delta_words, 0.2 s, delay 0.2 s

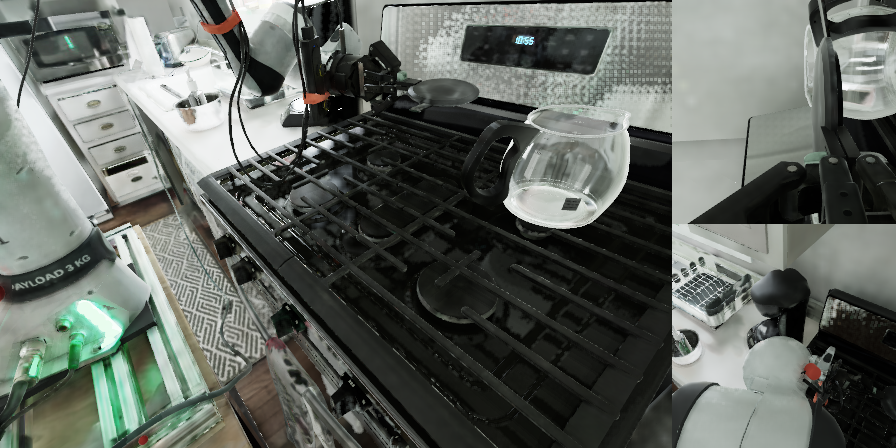R 111 171 593, 73 3 -69, 0 100 4, 4. Camera 361, -7 61 79, 99 12 0

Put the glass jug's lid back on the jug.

R right 67 up 22 near 67 tipnear 3 close 4
